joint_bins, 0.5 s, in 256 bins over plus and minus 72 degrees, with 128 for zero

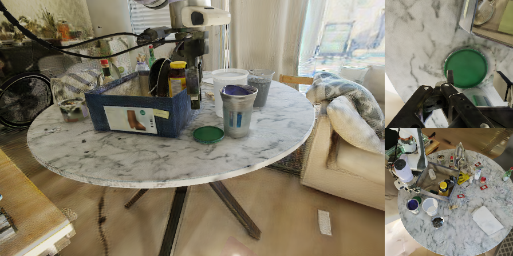R joints 6 29 -43 -117 29 138 4, 486 -346 101, 0 -2 -100, 85 52 -1, 56. Camera 92 -646 280, 69 56 -46, 61 -79 -5

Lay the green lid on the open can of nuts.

125 132 131 129 131 130 126 255
